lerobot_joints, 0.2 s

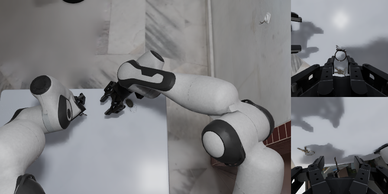R joints 1 46 37 -102 35 132 31, 455 176 107, -43 65 -62, -90 -39 22, 60. L joints 13 -1 -13 -152 -14 152 108, 430 292 126, 4 -11 -99, -64 76 -11, 22. Camera 126 -5 1239, 31 1 -95, 3 -100 0
{"right_j1.pos": 0.6, "right_j2.pos": 45.9, "right_j3.pos": 37.0, "right_j4.pos": -102.4, "right_j5.pos": 35.1, "right_j6.pos": 131.6, "right_j7.pos": 30.9, "right_grip.pos": 71, "left_j1.pos": 13.4, "left_j2.pos": -1.3, "left_j3.pos": -13.1, "left_j4.pos": -152.2, "left_j5.pos": -14.4, "left_j6.pos": 152.3, "left_j7.pos": 107.6, "left_grip.pos": 26}

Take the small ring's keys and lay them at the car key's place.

{"right_j1.pos": 0.2, "right_j2.pos": 48.7, "right_j3.pos": 37.4, "right_j4.pos": -100.2, "right_j5.pos": 41.2, "right_j6.pos": 127.7, "right_j7.pos": 41.2, "right_grip.pos": 71, "left_j1.pos": 12.0, "left_j2.pos": -1.0, "left_j3.pos": -13.9, "left_j4.pos": -151.3, "left_j5.pos": -16.0, "left_j6.pos": 151.9, "left_j7.pos": 118.8, "left_grip.pos": 0}
